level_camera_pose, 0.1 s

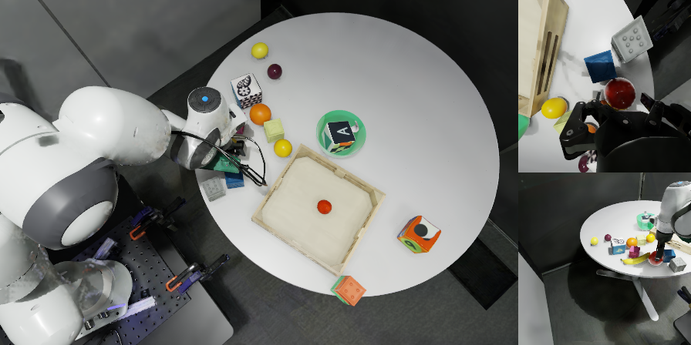R -120 1004 371, 1 100 0, -99 1 15, 88. Camera 1063, -1 95 30, 100 1 0
R470751343501600500401501515088

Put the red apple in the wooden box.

R471760344500600500401500515088
